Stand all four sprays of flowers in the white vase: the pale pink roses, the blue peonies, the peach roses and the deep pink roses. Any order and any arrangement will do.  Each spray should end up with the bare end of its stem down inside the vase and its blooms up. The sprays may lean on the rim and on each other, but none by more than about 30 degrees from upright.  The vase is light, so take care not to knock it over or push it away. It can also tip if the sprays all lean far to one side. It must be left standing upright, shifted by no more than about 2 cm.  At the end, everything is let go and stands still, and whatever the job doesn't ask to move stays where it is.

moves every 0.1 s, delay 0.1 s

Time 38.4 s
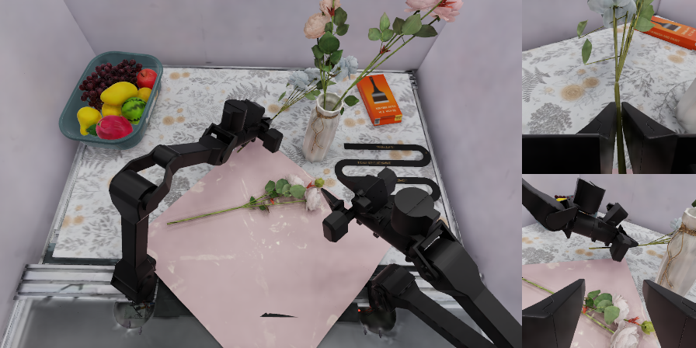C563 R539652322439534572576499565045 L508681391562533571578487438003

R502492499500501501500 L480444478507488471498
R504484498500501502500 L481445478506489470498
R509464496500501505500 L482446477507492470498
R513449494500502507500 L483448476508494470498
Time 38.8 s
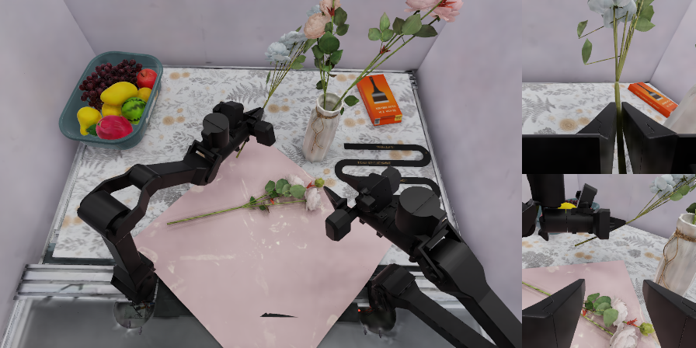C563 R540647322440533573577501564045 L501662384558506581577464448003

R515437491501503509500 L485447474510497470498
R515434491501503509500 L488445472511499470498
R514433492500503510500 L499444465515505475498
R512432492500502510500 L509445457518510480498
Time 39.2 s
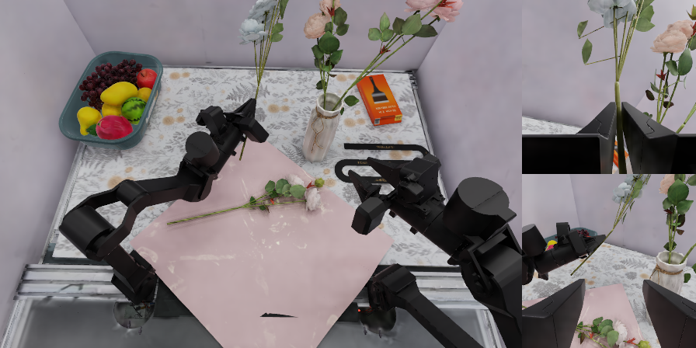C563 R547618317439522576579510560045 L496639372549470581557441443003

R507436496500502509500 L523454451520515490498
R504439500501501509500 L531462447520517498498
R495457510500499507500 L537469447519518505498
R487471517500496506500 L540472447519519507498
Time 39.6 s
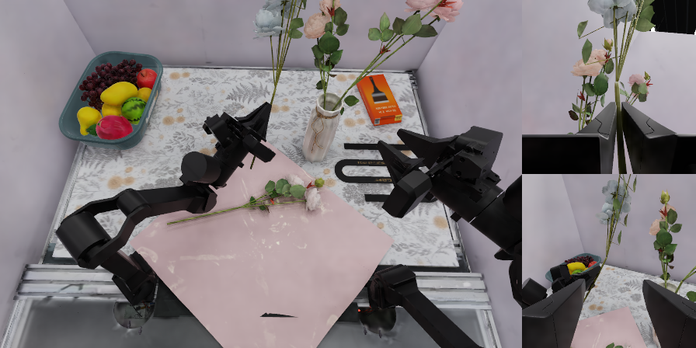C563 R548594317437513577578519560045 L509624352564448557537456418003

R483490519500495503500 L537475452517518507498
R486500517500497501500 L533478457515516506498
R491503509 L522483470511511504498
R497501503 L513488481507507502498
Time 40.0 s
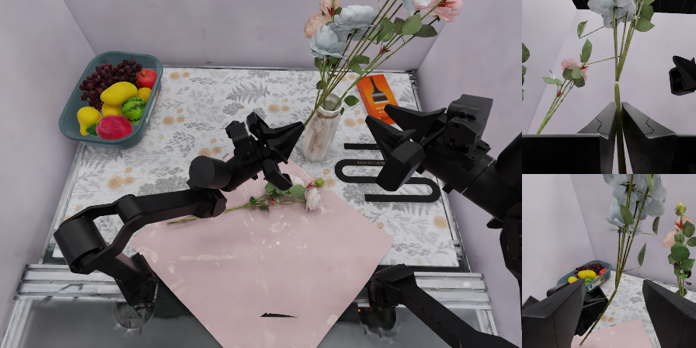C563 R543593324434513574574522563045 L523617335579446529519476405003

L504493491504503500498
L500495497
L498496500
L498496499
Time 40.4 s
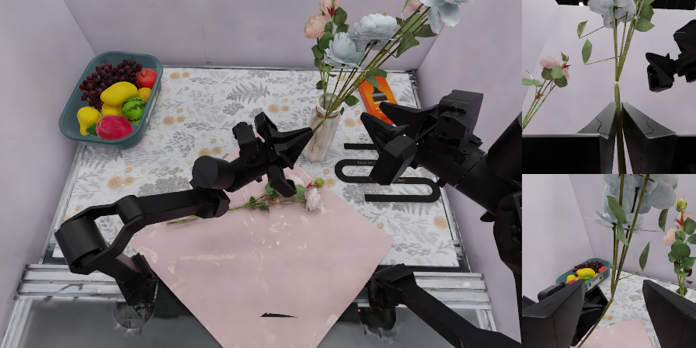C563 R542594325434514574575522562045 L524616333580446526516478404003

L498496499
L499496499
L499497500
hold
hold
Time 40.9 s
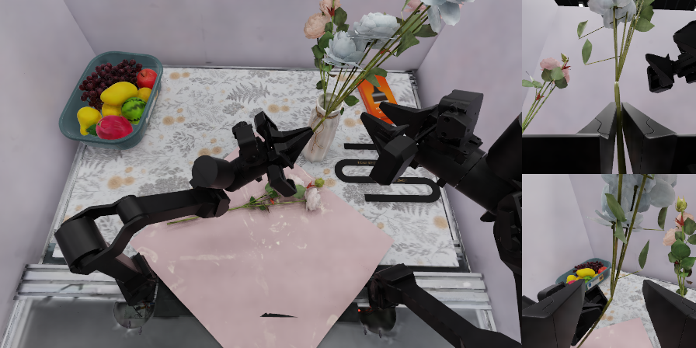C563 R542594325434514574575522562045 L524616333580446526517479404003

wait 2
R496502507499500501491
R491505513499500503491
R485507521499500503500
R480507526499500503500
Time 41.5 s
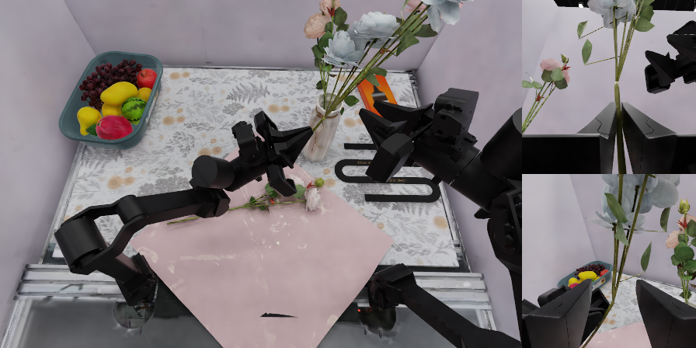C563 R540594328433511574574524563037 L524616333580446526517479404003

R481504523
R483504520
R487504515
R491501510
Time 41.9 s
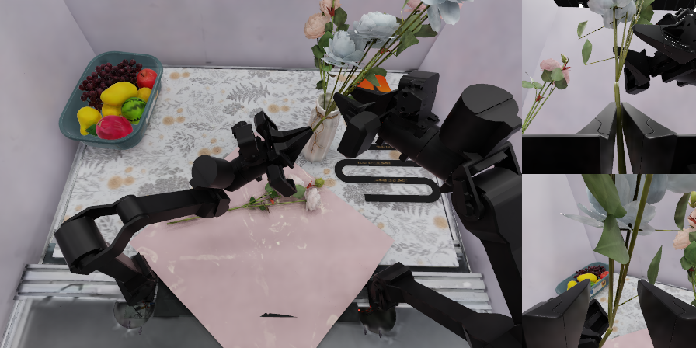C563 R532597338433512573573526563037 L524615333580446526517479404003

R495501505
R499500502
hold
hold
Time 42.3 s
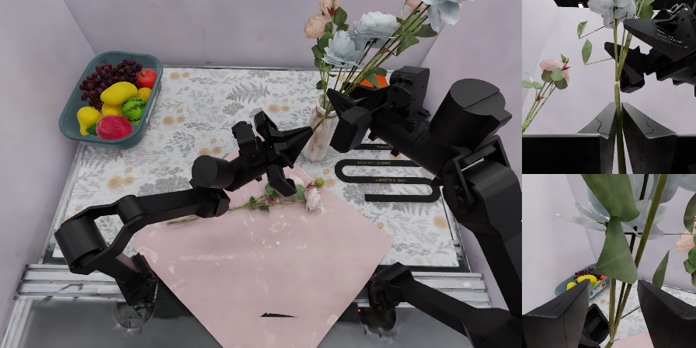C563 R531597339433512573574526563037 L524615333580446526517479404003

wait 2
R500500500500500500463
R500500500500500500463
R500500500500500500479
R499501501500500500491
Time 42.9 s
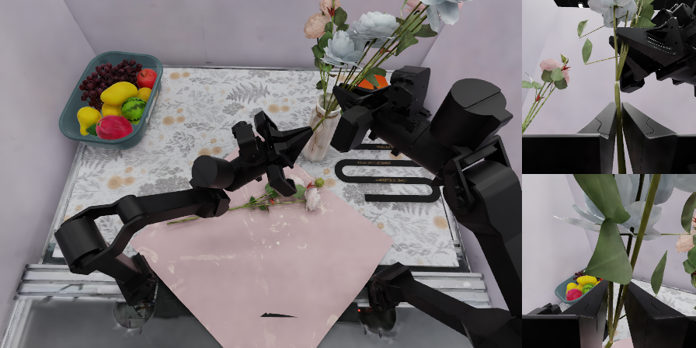C563 R531597339433512573574526563009 L524615333580446526517479404003

R500500500500500500491
R500501500500500500491
hold
hold
hold
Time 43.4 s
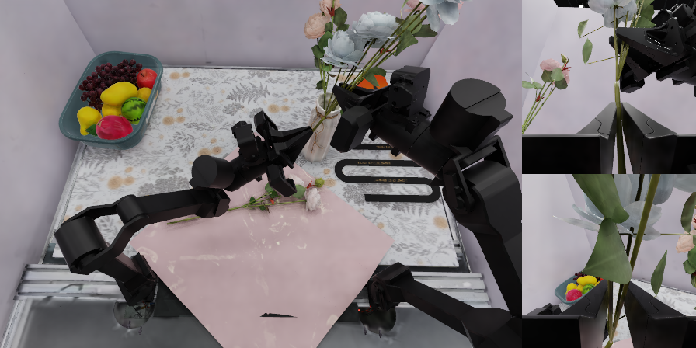C563 R531597340433512573573526563009 L524615333580446526517479404003

hold
L499500499500500500540
L499500499500500500540
L494505497500500501535
L488511496499500501513
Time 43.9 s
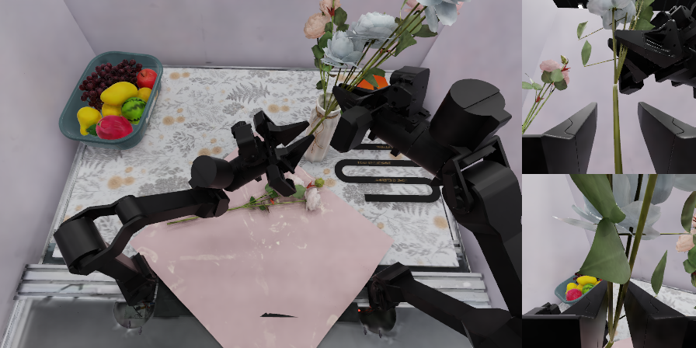C563 R531597340433512573573526563009 L523616332580446526517479404048

L475518493
L466522490499499502500
R505498504500503497491 L463518495497493507500
R510495507501506495491 L465510501494489511500
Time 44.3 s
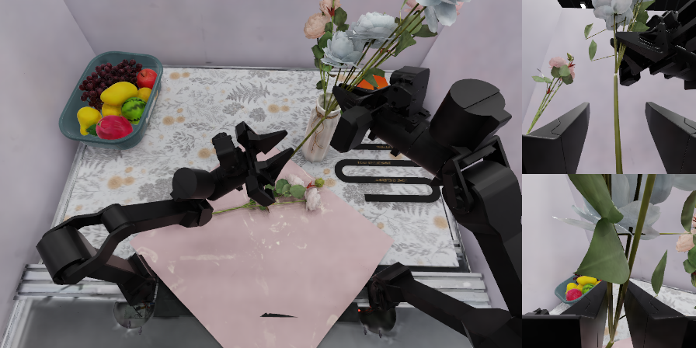C563 R531597340434513574574526562009 L510621329580448529520478405045

R521490516502512490491 L470505506494486513500
R530486523502516485491 L475505509494486513500
R538483528503520481491 L477502509496486513500
R541482529504521479491 L478502510496486514500
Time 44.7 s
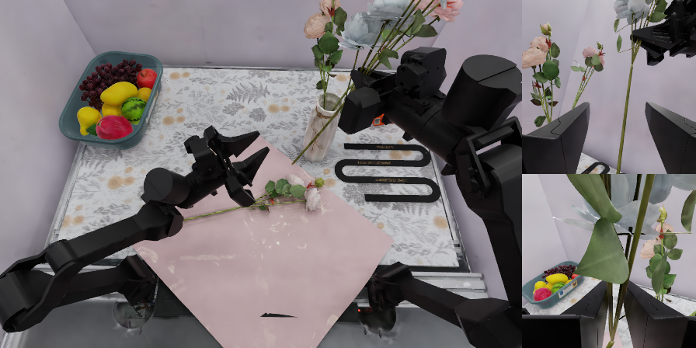C563 R543592348453522586588509546009 L500623333581467548542477412045

R543480531505522478491 L477501512497485515500
R543479530505522478491 L476500513498484516500
R541480528504521480491 L474500514498484518500
R537482526504519482491 L473501515498483520500
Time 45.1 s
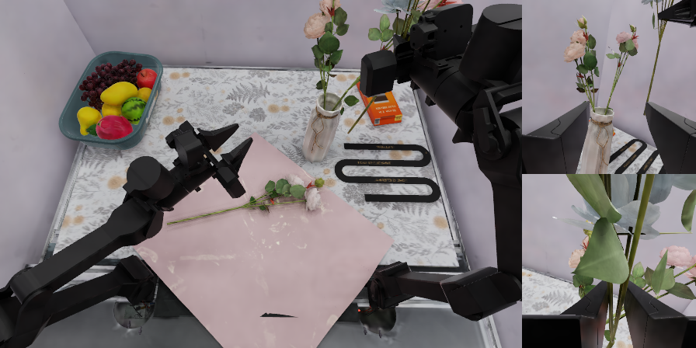C563 R558585359484526595596481521009 L492623337576484563562485423045

R526486518503513487491 L478502511498487516500
R516491511502508492491 L485502507499491512500
R507496504501504496491 L493501503500496506500
R502499501 L497500501
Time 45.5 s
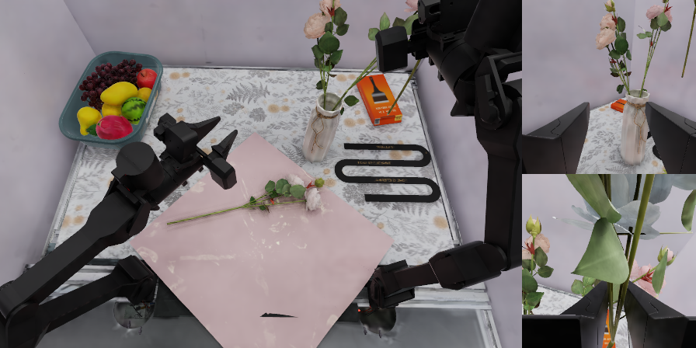C563 R568581365505524597593465504009 L484624341566500575575499434045

hold
hold
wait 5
R492499501500497501491
R485498501501496502491
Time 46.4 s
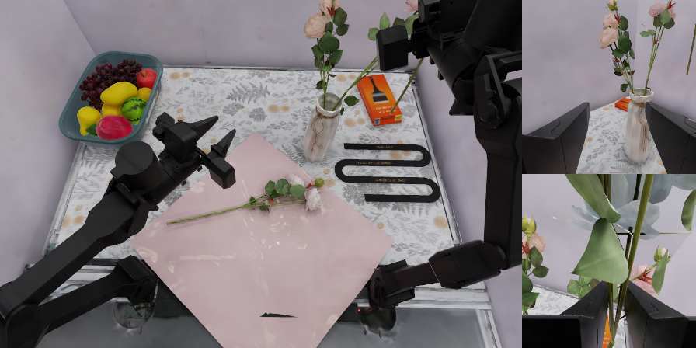C563 R568580365504523597593464504009 L484624341566499575575500434045

R467496503502492503491
R454497507503488504491
R448499512505487504491
R449502517507487503491
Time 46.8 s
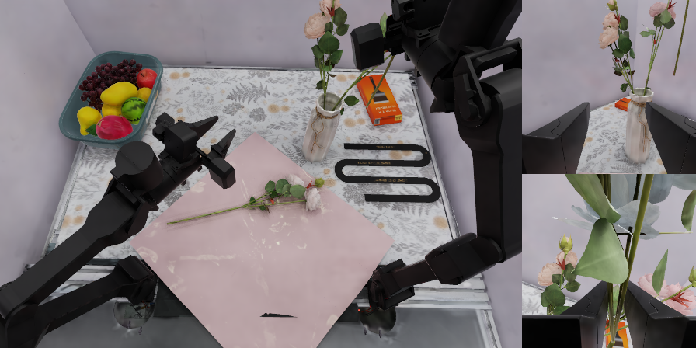C563 R551579368488519598593468517009 L484624341566499575575500434045

R461511517506491501491
R474518515506494499491
R487524509503497499491
R496527505
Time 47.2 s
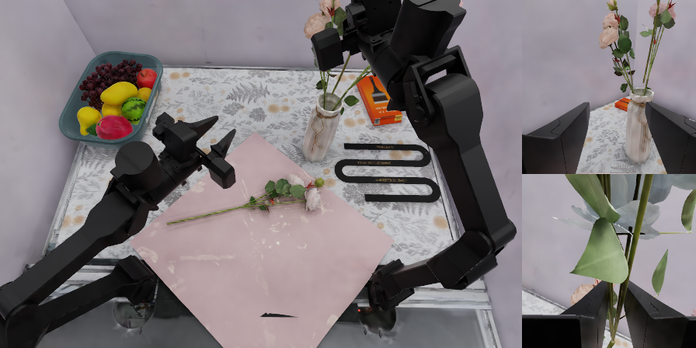C563 R539586375479512597591466524009 L484624341566499575575500434045

R500527503
R500528503
R498528504499500499491
R497528505
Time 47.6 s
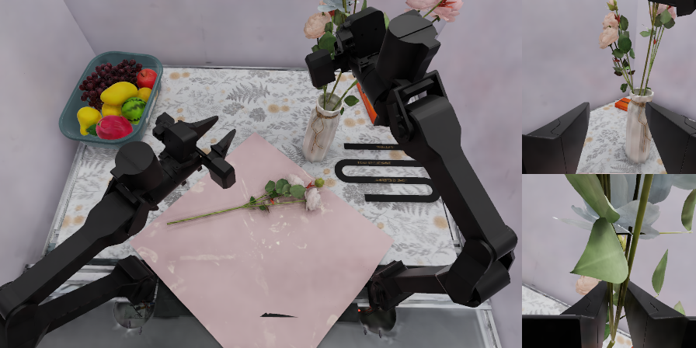C563 R539597376479512597591467524009 L484624341566499575575500434045

R497530507498500498491
R497532507498500497491
R497536507498500497491
R498539507498500497491
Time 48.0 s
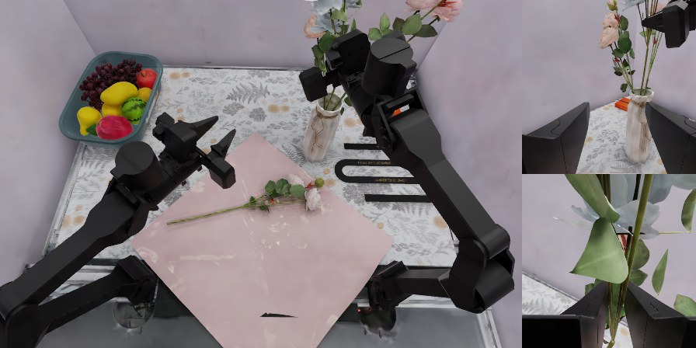C563 R538610378479516597590464525009 L484624341566499575575500434045

R499541506497501497491
R499541506497501497491
R500540505498500497491
R502539504498500497491
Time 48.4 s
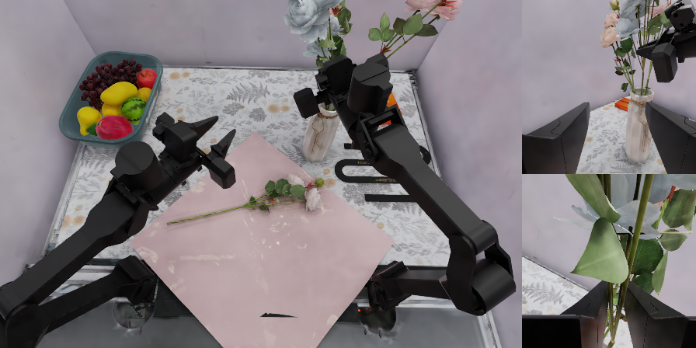C563 R537626380480520596589462526009 L484624341566499575575500434045

R503538503498500497491
R503536503498500498491
R502531502498501498491
R502525502
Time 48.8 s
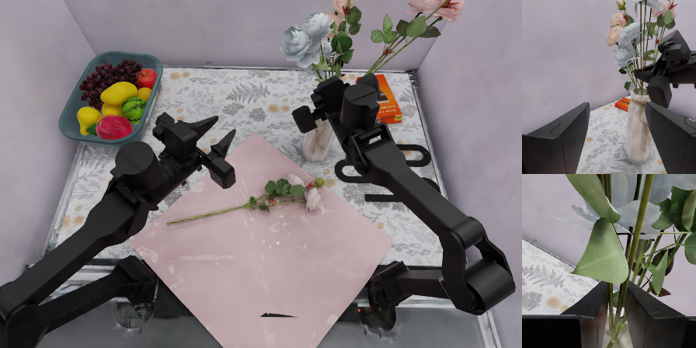C563 R539641381481523595587460528009 L484624341566499575575500434045

R502517501
R502512500
R501505500
hold
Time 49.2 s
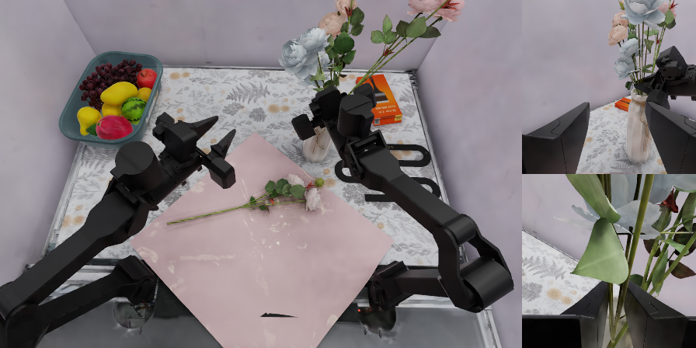C563 R539646381481524595587460527009 L484624341566499575575500434045

hold
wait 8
R497502498500500499532
R494504497500500499532
R495503498499500500527
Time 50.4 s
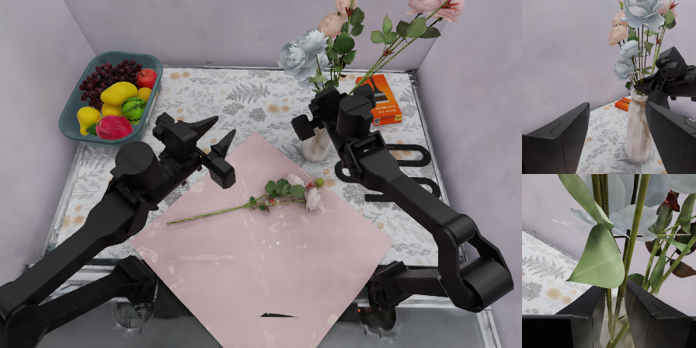C563 R538646380482523595587459527035 L484624341566499575575500434045

R498502499499500500505
hold
hold
hold
